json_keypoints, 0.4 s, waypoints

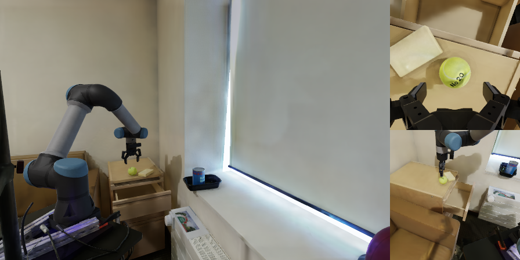R 605 277 93, 1 0 -100, -93 37 -1, 85. Camera -458 -813 531, 88 45 -13, 46 -89 1
{"arm": {"points": [604.2, 276.9, 213.0, 653.6, 257.4, 93.4, 556.2, 296.2, 92.7]}}

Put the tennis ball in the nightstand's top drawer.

{"arm": {"points": [603.0, 275.0, 143.2, 651.9, 255.2, 23.4, 554.4, 294.2, 23.1]}}
